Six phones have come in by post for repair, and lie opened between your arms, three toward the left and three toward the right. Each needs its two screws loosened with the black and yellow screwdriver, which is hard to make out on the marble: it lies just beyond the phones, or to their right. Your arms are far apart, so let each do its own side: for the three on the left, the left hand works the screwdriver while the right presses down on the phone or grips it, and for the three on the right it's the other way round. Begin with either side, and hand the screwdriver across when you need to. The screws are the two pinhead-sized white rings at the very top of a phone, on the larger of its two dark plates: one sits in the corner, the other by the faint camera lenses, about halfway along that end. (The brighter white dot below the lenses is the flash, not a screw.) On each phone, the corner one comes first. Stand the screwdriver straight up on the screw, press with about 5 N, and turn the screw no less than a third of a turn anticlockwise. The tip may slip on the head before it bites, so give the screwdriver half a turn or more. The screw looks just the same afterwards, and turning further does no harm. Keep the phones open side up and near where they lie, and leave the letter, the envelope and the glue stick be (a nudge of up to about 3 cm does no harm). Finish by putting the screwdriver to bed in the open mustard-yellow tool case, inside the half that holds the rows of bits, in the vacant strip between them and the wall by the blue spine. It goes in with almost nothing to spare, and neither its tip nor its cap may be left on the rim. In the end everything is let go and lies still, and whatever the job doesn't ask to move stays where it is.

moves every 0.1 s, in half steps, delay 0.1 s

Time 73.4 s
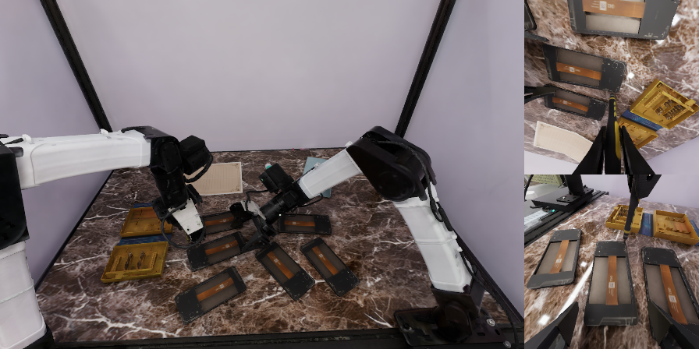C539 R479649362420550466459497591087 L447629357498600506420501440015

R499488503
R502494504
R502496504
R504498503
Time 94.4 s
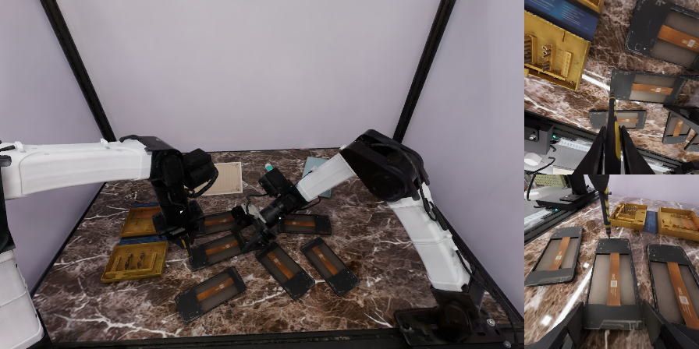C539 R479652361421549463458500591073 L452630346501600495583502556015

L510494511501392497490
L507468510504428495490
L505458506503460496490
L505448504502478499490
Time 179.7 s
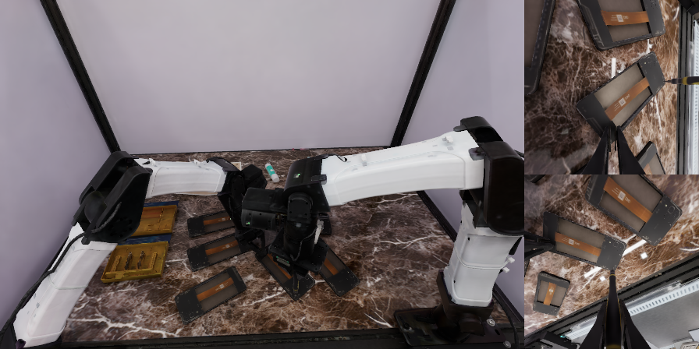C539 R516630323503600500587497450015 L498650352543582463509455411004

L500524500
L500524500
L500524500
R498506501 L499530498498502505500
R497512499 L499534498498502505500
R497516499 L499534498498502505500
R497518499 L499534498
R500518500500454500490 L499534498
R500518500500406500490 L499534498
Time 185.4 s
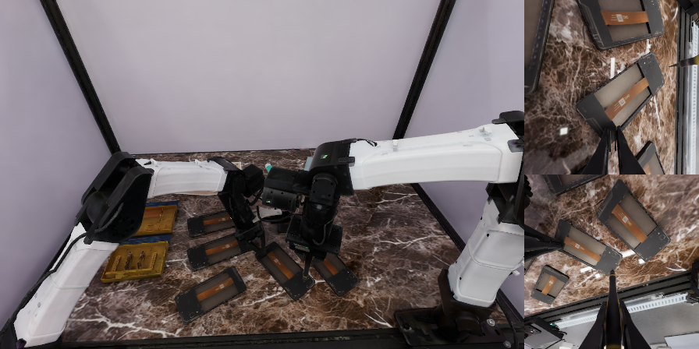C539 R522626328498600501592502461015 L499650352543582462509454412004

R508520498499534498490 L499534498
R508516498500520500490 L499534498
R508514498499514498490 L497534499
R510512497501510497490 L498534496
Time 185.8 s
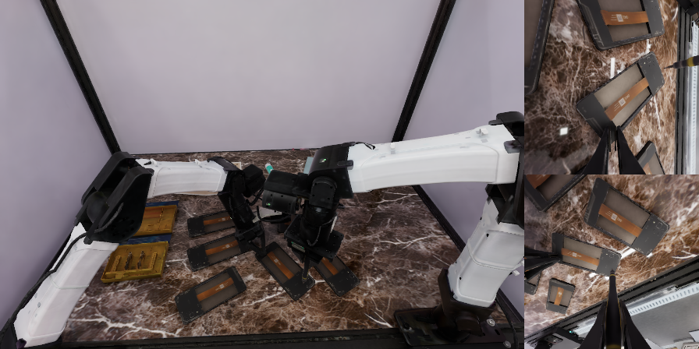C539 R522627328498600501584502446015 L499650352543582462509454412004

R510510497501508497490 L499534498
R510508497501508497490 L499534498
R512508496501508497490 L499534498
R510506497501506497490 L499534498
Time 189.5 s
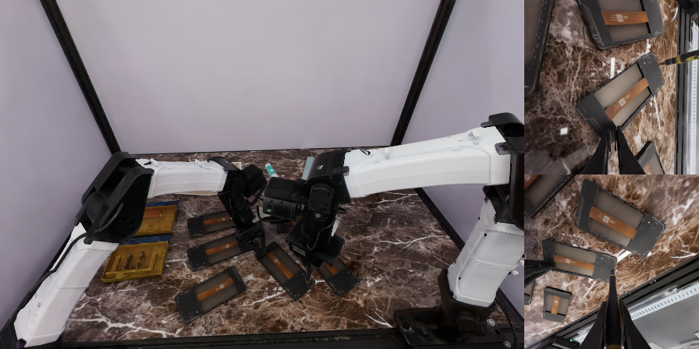C539 R524630328501600501581500442015 L499650352543582462509454412004

R499504498 L499534498
R500504500 L497534499
R500504500 L496534497
R502504499 L499534498
R501504497 L499534498
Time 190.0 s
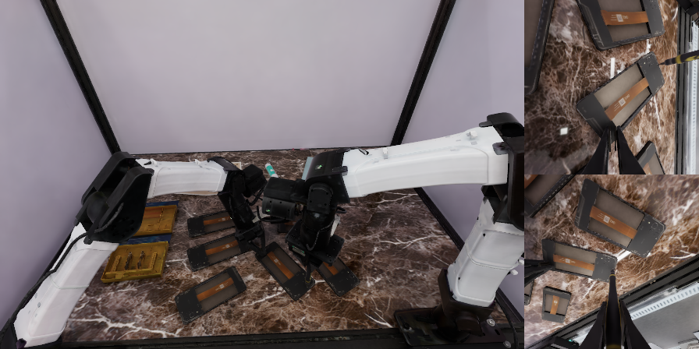C539 R524630328502600501582499442015 L499650352543582462509454412004

R501504497 L497534499
L497534499
R502504499 L497534499
R502508499 L497534499
R502512499 L497534499
R502514499 L498534496
R502516499 L498534496
R502516499499454498490 L497534499
R502516499499406498490 L496534497
R502516499497366499490 L496534497
R502516499496344497490 L499534498
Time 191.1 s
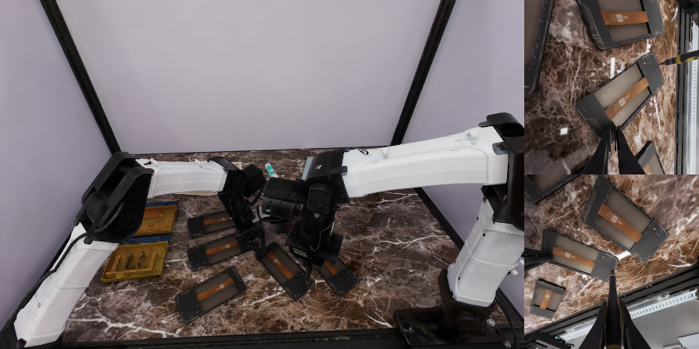C539 R524630328502600501589499454015 L499650352543582462509454412004

R501516497497334499490 L496534497
R499516498497328499490 L497534499
R499516498497326499490 L497534499
R497516499497324499490 L499534498
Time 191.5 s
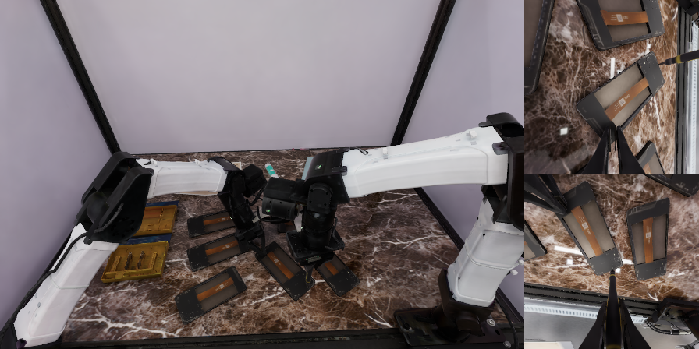C539 R524630328501600501594499535015 L499650352543582462509454412004

R496516497497324499490 L497534499
R496516497497322499490 L496534497
R495516496497322499490 L496534497
R496516497497322499490 L498534496
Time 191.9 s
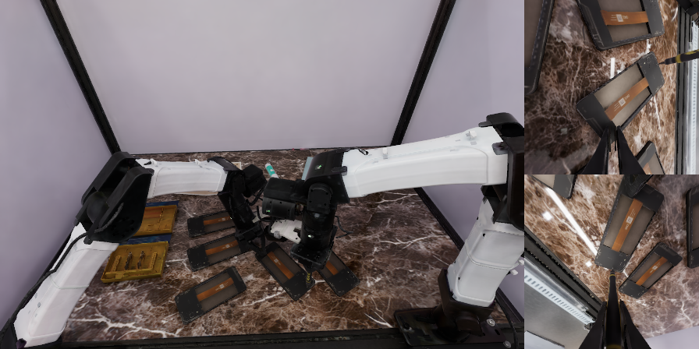C539 R525630328501600500539500592015 L499650352543582462509454412004

R496514497497322499490 L496534497
R498516496497322499490 L497534499
R498514496497322499490 L497534499
R498516496497322499490 L496534497
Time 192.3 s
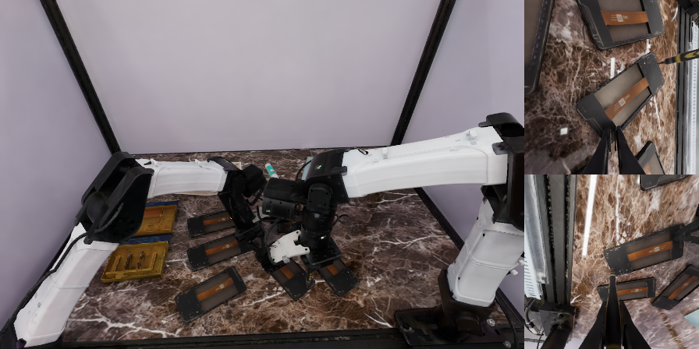C539 R525630329501600500459501591015 L499650352543582462509454412004

R498516496497322499490 L497534499
R500516496497322499490 L498534496
R500492496498368501490 L498534496
R500470496499416503490 L498534496
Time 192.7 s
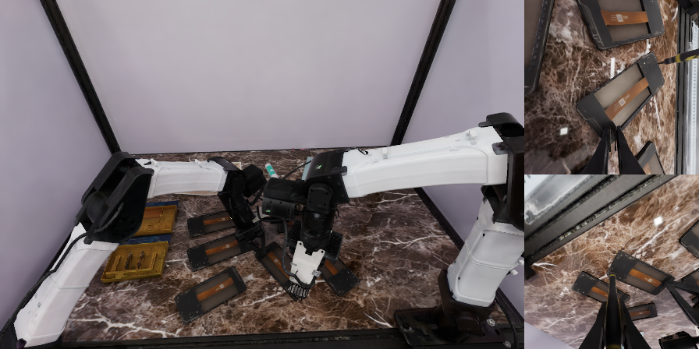C539 R524630329502600499406502534015 L499650352543582462509454412004

R499458494498456501490 L497534499
R495448496498476501490 L497534499
R495450496501534502490 L497534499
R497460495502588504490 L499534498
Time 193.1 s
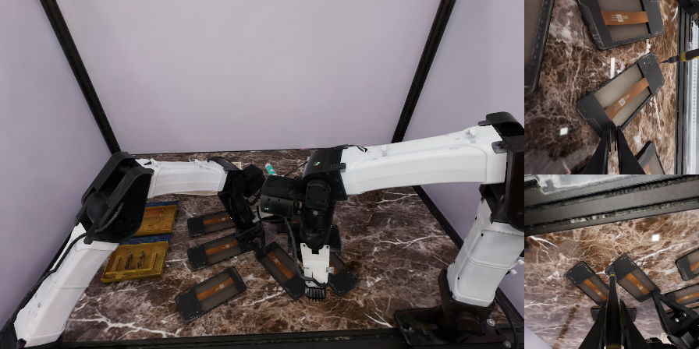C539 R524628329503600499401503510015 L499650352543582462509454412004

R502470495502632504490 L497534499
R500474496504658503490 L498534496
R495474496505670504490 L496534497
R494474497505676506490 L496534497
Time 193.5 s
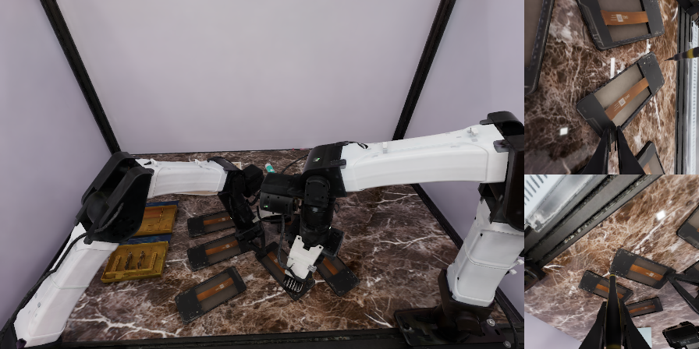C539 R525627329504600499419504559015 L499650352543582462509454412004

R492472497505680506490 L497534499
R492472497506682508490 L498534496
R492472497506682508490 L499534498
R490472498508684507490 L496534497
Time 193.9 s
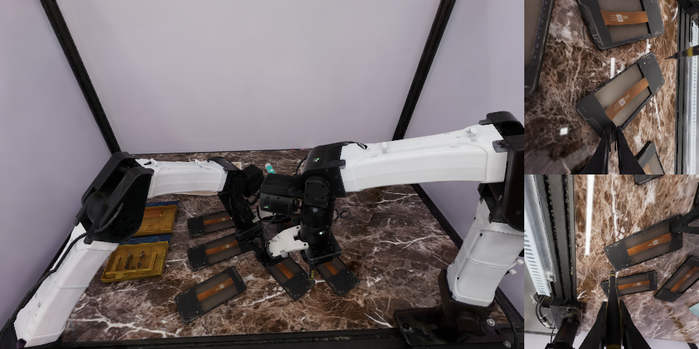C539 R525627328505600499485502599015 L499650352543582462509454412004

R490472498508686507490 L497534499
R490472498508686507490 L497534499
R490472498506688508490 L499534498
R487472498506690508490 L497534499
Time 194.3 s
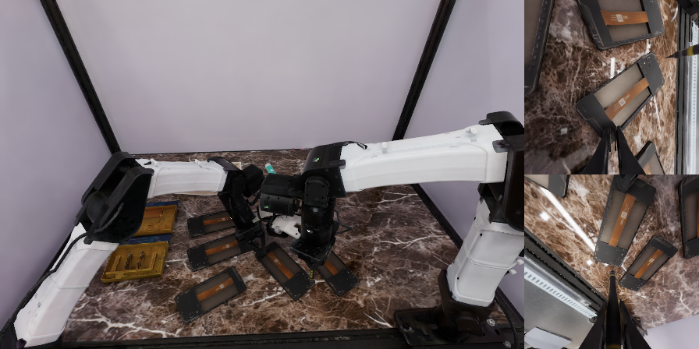C539 R526627328505600500561497579015 L499650352543582462509454412004

R487472498506674508490 L502506504507500501500
R487472498506656508490 L506476508512500496500
R488472499506640508490 L512448514516500492500
R488472499505606509490 L514442513517500489500
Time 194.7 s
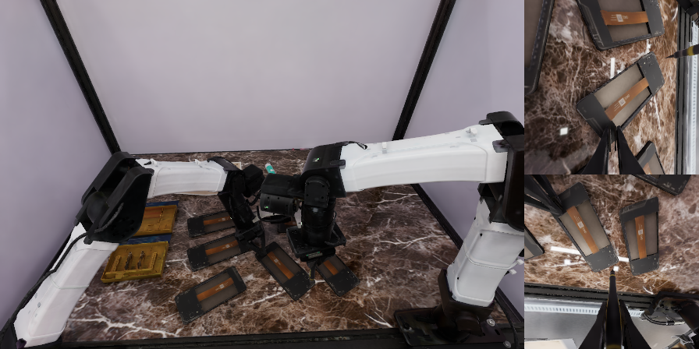C539 R525627328506600500599494516015 L499650352543582462509454412004

R501454497506578515490 L515418517521500484500
R513434495507558521490 L519392519527500482500
R532430492508552523490 L534368527530498475500
R549432490507550521490 L549354533534494471500
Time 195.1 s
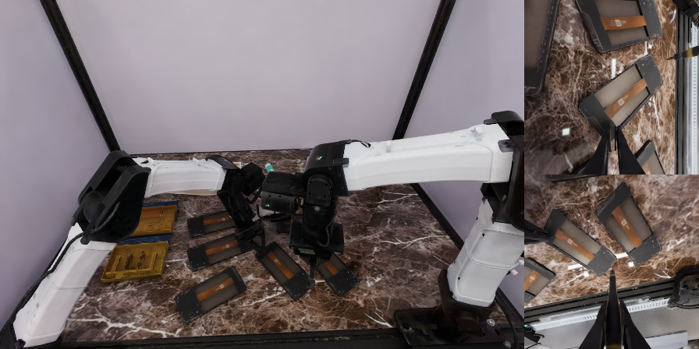C539 R525625328503600501598497479015 L499647352545582464508457410004

R551452489502542512490 L548372531531494473500
R550470492499542507490 L566408536526488477500
R552482496498544505490 L582438541521484480500
R545486495501536506490 L573450536519484484500
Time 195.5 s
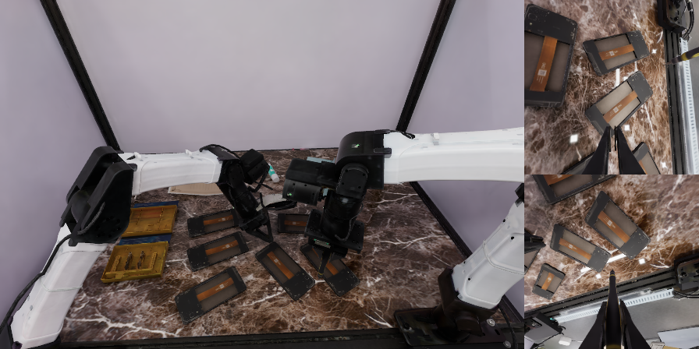C539 R531620326497600503593503463015 L504638355551581472506465407004

R542486494500534509490 L584458535516480483500
R537490494501534511490 L586464534514478484500
R532494497502530508490 L577460535512478485500
R530500498503532510490 L586456534512478480500
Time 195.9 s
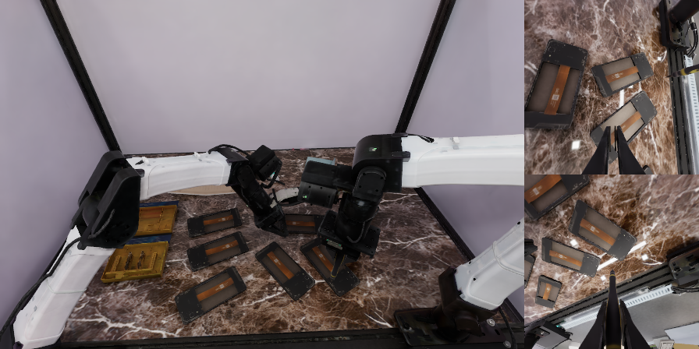C539 R538621325499600502587502450015 L515637357557580480510469406004

R527502500502534512490 L591456532511476478500
R522510502501528506490 L594464530509474478500
R511512503501522502490 L592474524508474480500
R496512505501514502490 L574486516503476485500
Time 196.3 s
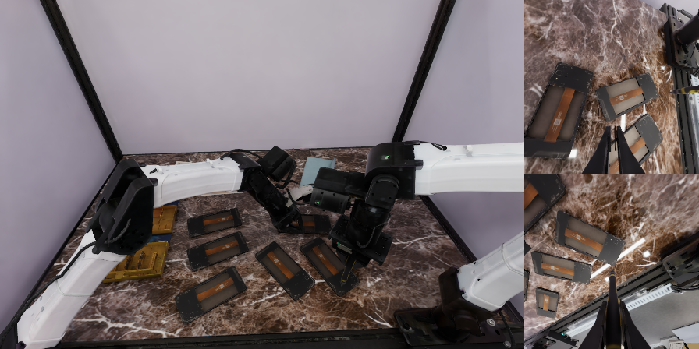C539 R543624325500600502581501441015 L526637359562577486516470406004

R495516503502510504490 L560488516502480487500
R496508502501508506490 L541478519503484489500
R496502502502508508490 L528474519504486491500
R495498503502508508490 L520472517503488494500
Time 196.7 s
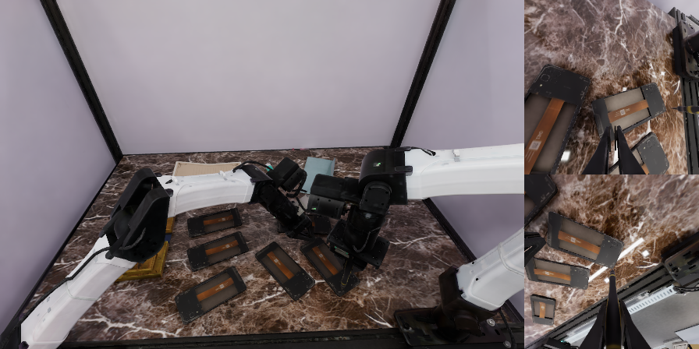C539 R543627325502600501580499439015 L531643358563577487522467408004

R495500503502508508490 L518472513503490494500
R496498502502508508490 L517474511503492494500
R496498502501508506490 L514476509504494495500
R496496502501508506490 L510474506503496496500
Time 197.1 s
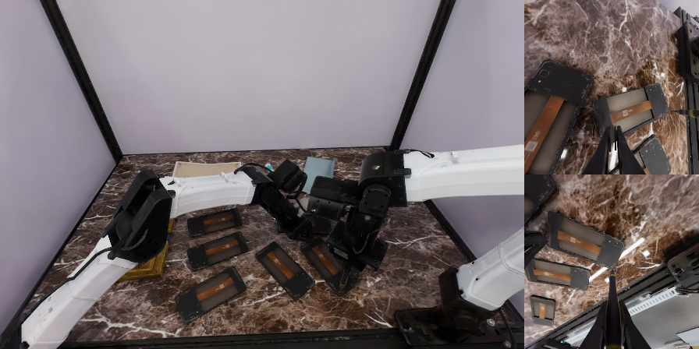C539 R543628325501600501580500439015 L531645358562578488525466409004

R496496502501506506490 L507476505504496498500
R496496502501506506490 L505480502502496499500
R498496501501506506490 L504478503
R498494501501508506490 L506476503
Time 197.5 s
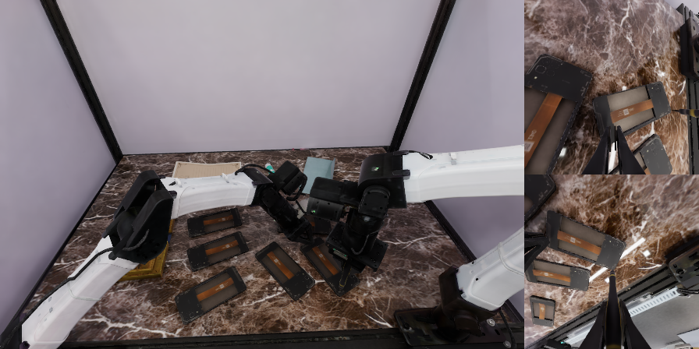C539 R543629325501600501579500439015 L531646358561578487525465410004

R498494501501506506490 L506474503
R498492501501506506490 L506474503
R498492501501506506490 L506474503
R498490501503506505490 L507474505
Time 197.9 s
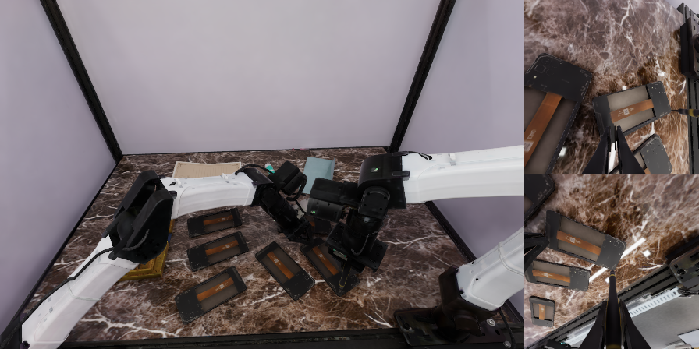C539 R543629325501600501579500439015 L531646358561578487525465410004

R498490501503506505490 L506474503
R498492501502504504490 L506474503
R498496501 L506474503
L507472505
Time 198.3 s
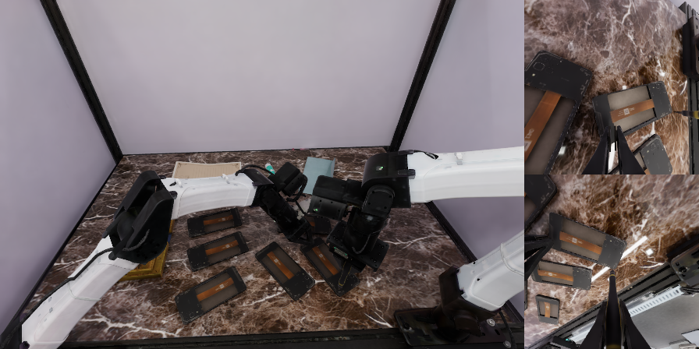C539 R543628325499600502577502437015 L531647358560579487527465410004

L508470507504498495500
L506472508504500495500
L507472505504500495500
L507472505503500494500
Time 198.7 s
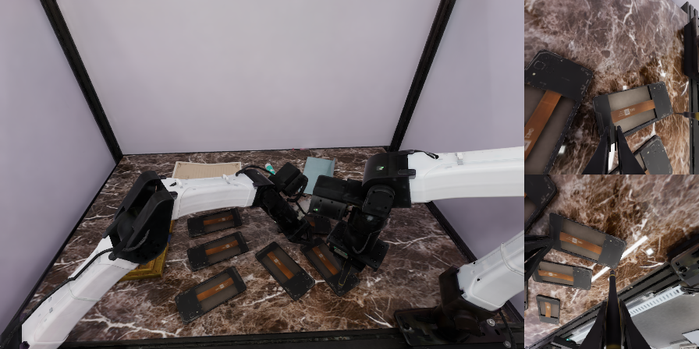C539 R543628325498600502577502437015 L531647358560579488528465410004

L507474505
L506480503
L504492503
hold
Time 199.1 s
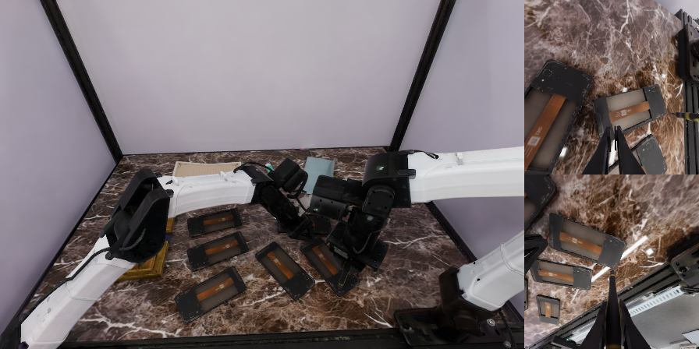C539 R543628325498600502577502437015 L531643358562578489527466410004

hold
hold
hold
hold
